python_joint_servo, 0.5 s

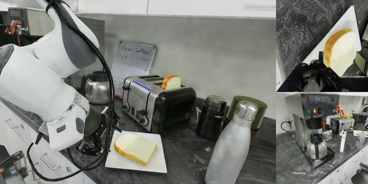R joints -83 -24 64 -164 125 150 -46, 385 -181 68, 66 -9 -75, 75 9 65, 61. Camera 111 -470 382, 74 57 -35, 64 -77 10
arm.servo_j([-1.445, -0.412, 1.117, -2.863, 2.188, 2.625, -0.808])
arm.gripper.move(0.061)

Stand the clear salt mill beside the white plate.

arm.servo_j([-1.245, -0.566, 0.898, -2.861, 1.414, 2.465, -0.258])
arm.gripper.move(0.066)
